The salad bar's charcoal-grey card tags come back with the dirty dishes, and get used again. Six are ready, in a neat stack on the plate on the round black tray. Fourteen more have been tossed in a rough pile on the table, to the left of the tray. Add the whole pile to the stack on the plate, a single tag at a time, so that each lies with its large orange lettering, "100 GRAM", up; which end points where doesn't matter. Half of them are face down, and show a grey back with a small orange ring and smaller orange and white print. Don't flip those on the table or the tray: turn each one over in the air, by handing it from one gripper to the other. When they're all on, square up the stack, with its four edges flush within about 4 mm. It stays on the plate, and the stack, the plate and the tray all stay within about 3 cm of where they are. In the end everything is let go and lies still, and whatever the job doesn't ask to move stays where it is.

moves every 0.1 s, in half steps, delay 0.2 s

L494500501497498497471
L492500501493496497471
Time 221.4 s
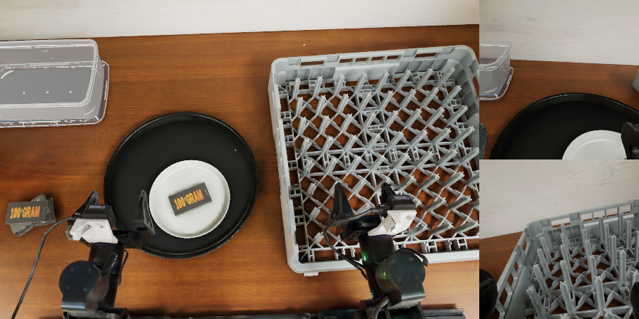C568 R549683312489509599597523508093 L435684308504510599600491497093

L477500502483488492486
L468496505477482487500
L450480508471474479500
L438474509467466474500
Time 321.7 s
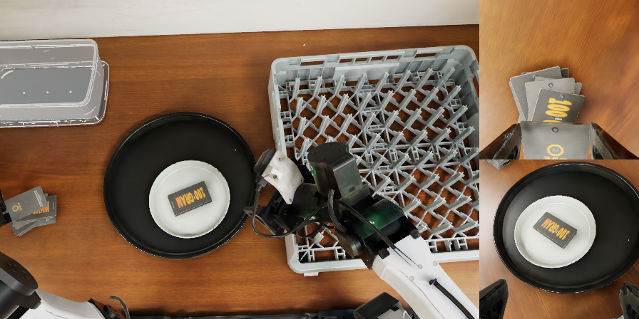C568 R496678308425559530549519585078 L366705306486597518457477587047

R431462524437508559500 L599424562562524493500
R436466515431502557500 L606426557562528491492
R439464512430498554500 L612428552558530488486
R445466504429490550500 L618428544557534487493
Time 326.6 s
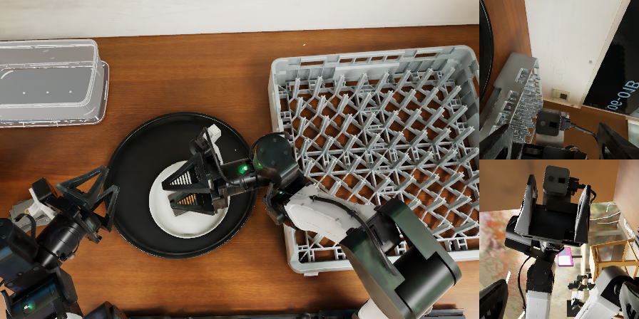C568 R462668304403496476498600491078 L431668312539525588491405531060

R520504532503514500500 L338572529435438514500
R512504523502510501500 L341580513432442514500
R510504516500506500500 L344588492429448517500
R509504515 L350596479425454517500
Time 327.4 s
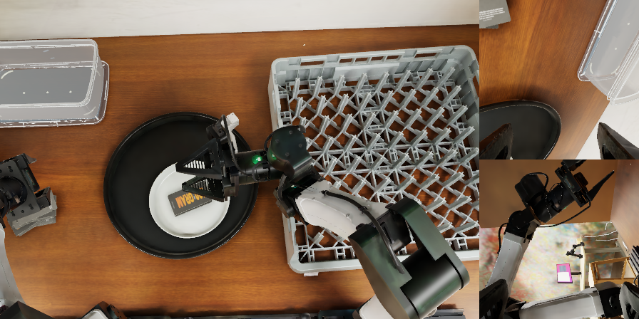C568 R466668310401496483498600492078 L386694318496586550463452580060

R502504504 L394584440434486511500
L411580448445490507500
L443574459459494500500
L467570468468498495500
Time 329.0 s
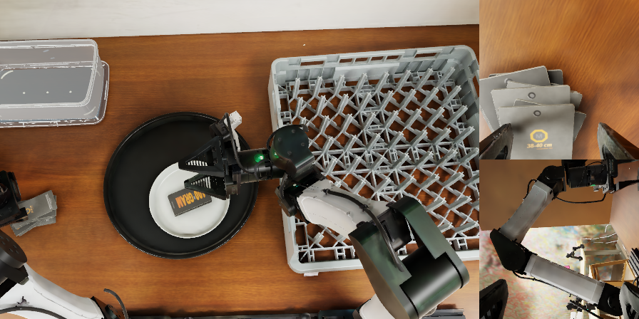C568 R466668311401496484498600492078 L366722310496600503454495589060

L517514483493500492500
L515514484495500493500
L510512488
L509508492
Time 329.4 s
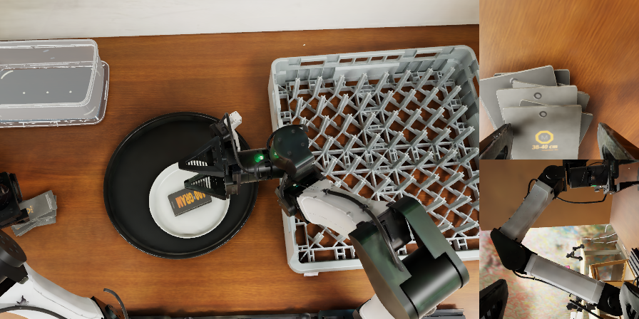C568 R466668311401496484498600492078 L367723309498600502454498589060

L506506492
L505506494
L496498502
L495496503
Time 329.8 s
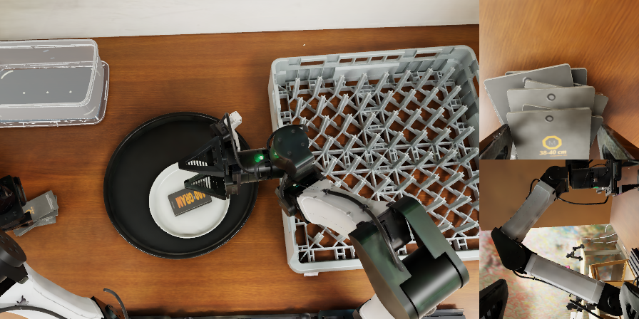C568 R466668311401496484498600492078 L369725308500600500454500589060

L495496503
L495496503
L496496502
L495496503
L495496503
L495496503
L496496502
L497496503
L497496503
L496496502
L497496503
L497496503
L497496503
L495494503
L495492503
L499494502
hold
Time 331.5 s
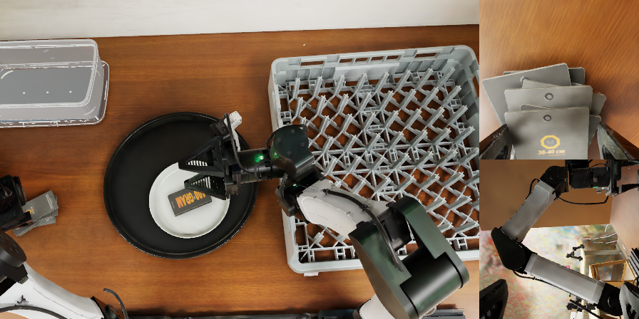C568 R466668311401496484498600492078 L368724309499600501454499589060

hold
hold
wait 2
L501500498499500502487
L501500498499500502487
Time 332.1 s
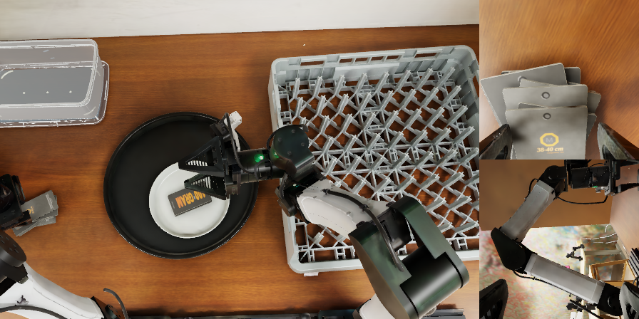C568 R466668311401496484498600492078 L368724309500600501454499589060

L501500498500500500493
hold
hold
hold
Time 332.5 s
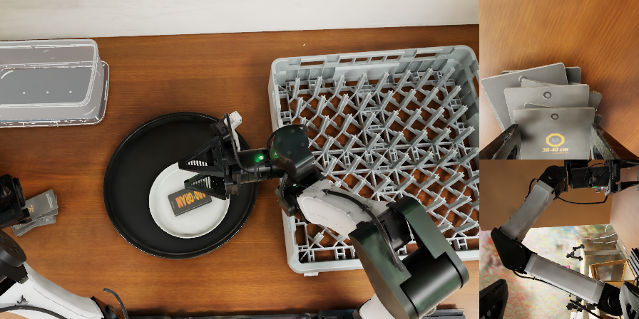C568 R466668311401496484498600492078 L368724309500600501454499589048

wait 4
L500490500503500503500
L500480500503500505500
L501452498510500510500
L501426498516500515500
L518400509529502518500
L535390518539504519500
L560398531550510512500
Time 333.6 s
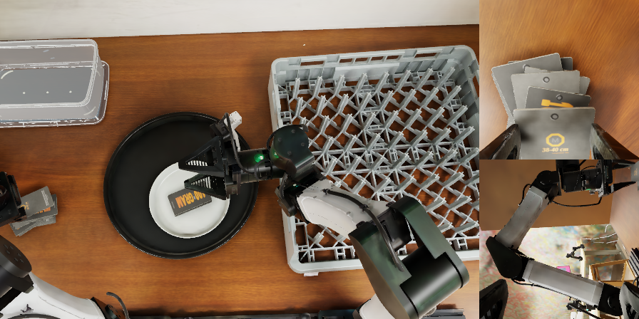C568 R466668311401496484498600492078 L368714309492599508455489589048

L577410542555514506500
L597424545557520497500
L606432544556524491500
L611436538556528488500
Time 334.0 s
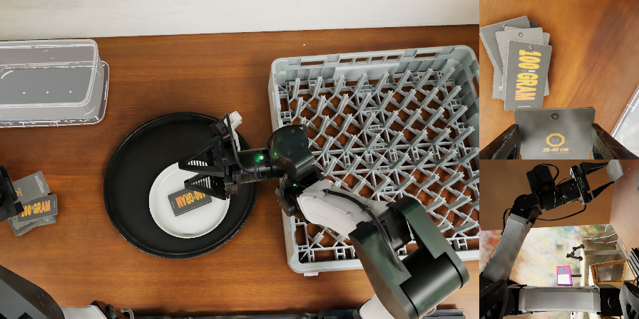C568 R466668311401496484498600492078 L377696313484592537462460584048

L615438536556530488500
L620442527553534486500
L623446520551538485500
L625450511549540483500
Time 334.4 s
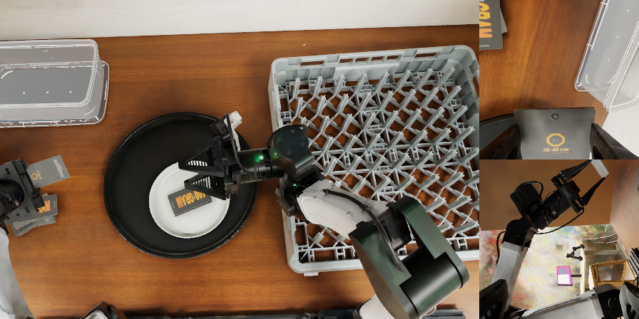C568 R466668311401496484498600492078 L393685318492576565473436572048

L627452505548544485500
L629454493547546484500
L629458486544548484500
R501498498499496502500 L630464476541552484500
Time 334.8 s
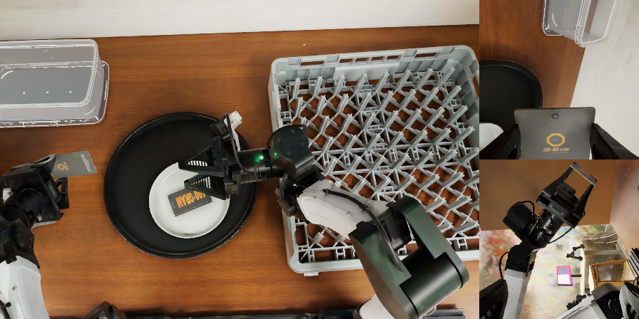C568 R466668311401496484498600492078 L410676319508555583484418555048

R504498498499492502500 L628470469538554485500
R508504491494478501500 L624476458537556486500
R509504482493466499500 L621480452536556488500
R484502456491462498500 L618486443532558490500
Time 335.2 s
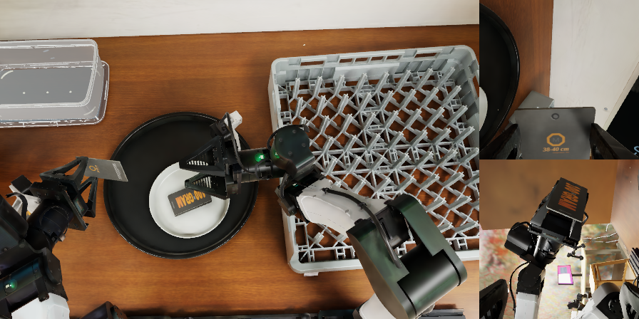C568 R467669311402495482496600492078 L428670314531533589494407536048

R460498429491464495500 L611496438529558490500
R448492424494474498500 L591500442522552492500
R443486428500484500500 L576502448518544494500
R455484451502494501500 L555502460512534494500
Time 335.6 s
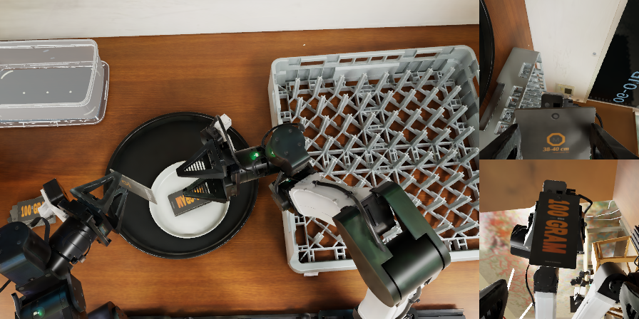C568 R463670303406495465499599487078 L444668306554516583500402519048

R464478465505502504500 L542502470508526496500
R476472478509504508500 L528504481504518495500
R483470483509504508500 L518504487501514496500
R487470487509504508500 L513504490498510496500
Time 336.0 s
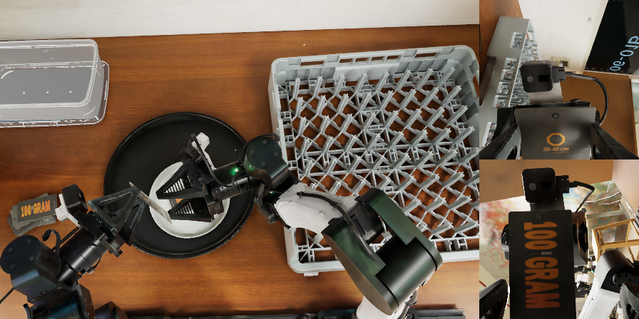C568 R457672297408496462503598483078 L450667301564510577501401512048

R492472488509502508500 L511504493500508497500
R494472488509502508500 L508504496500506497500
R496472489508500506500 L508504496498506499500
R494472488508500506500 L505502497
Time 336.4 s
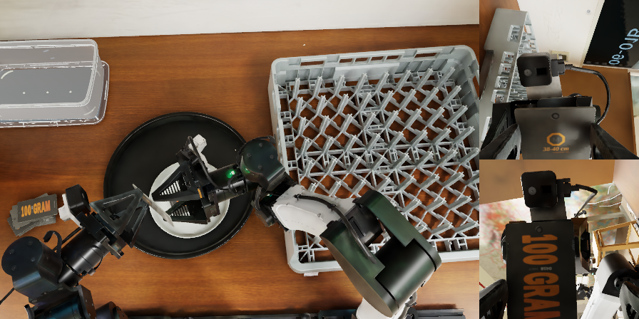C568 R456672297407496463502599483078 L451668301565509575501401512048

R496472486509500508500 L504502498
R498476490508500506500
R498486496505502504500
R498494499
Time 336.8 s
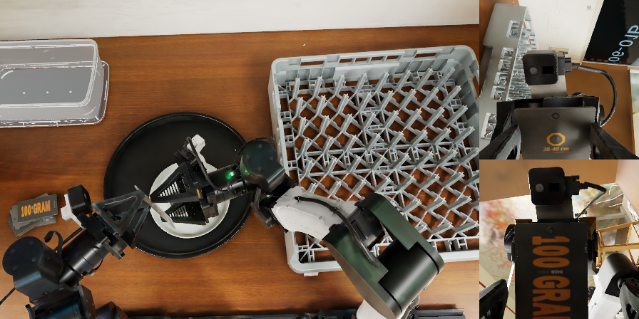C568 R456669295407495463500599486078 L452668300567509574500401512048

hold
hold
hold
hold
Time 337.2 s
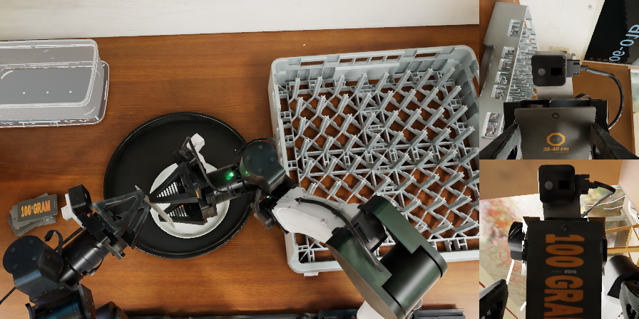C568 R456668295407494463499599487078 L452668300567509573500401512048

hold
R500502500498498499466
R500502500498498499466
R500502500498498499484
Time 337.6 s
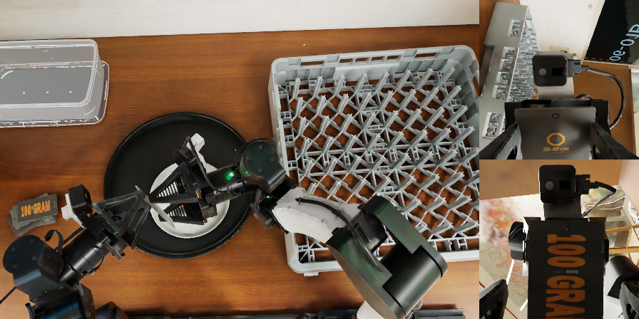C568 R456668295407494463499599487061 L452668300567509573501401512048

hold
hold
hold
R500500500500500500507 L500498500500498500512
L500500500500498500512
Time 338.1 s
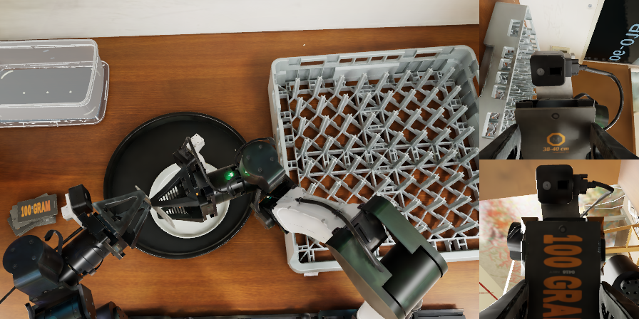C568 R456668295407495463500599487048 L452668300567509573501401512048

L497498497503496500507
L493498497506494502500
R507500508500502500500 L485496496509486505500
R511502514501506498500 L474498497511480506500
